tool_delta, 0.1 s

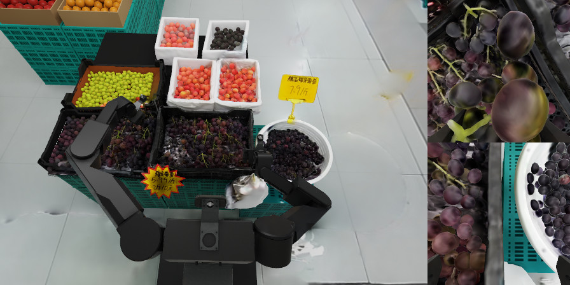R 237 1045 543, 1 83 56, 100 1 -2, 99. L -370 984 707, 8 97 21, 82 6 -57, 55. Camera 1181, 2 86 51, 100 -2 0

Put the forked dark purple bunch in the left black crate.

R500500500500500500500 L487463502504504495497
